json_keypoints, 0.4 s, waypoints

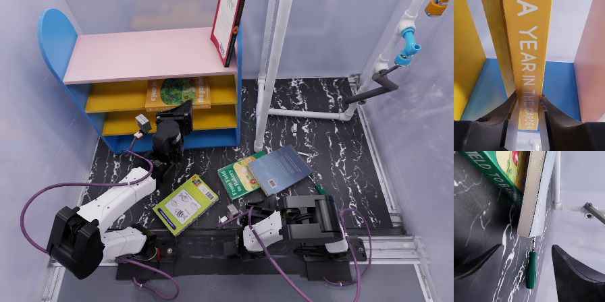R 151 -104 51, 96 -10 -26, 24 -18 96, 55. L 376 155 295, 99 6 -9, 10 -1 100, 21. Camera -181 18 963, 51 2 -86, 0 -100 -3
{"right": {"points": [35.4, -91.2, 82.3, 141.7, -97.1, 15.2, 159.6, -110.3, 87.2]}, "left": {"points": [257.0, 148.3, 306.4, 378.2, 154.6, 315.5, 374.3, 155.2, 274.7]}}

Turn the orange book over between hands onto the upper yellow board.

{"right": {"points": [35.4, -91.2, 82.4, 141.6, -96.9, 15.1, 159.7, -110.4, 87.4]}, "left": {"points": [257.5, 150.0, 298.5, 377.8, 154.1, 300.8, 376.5, 154.4, 280.8]}}
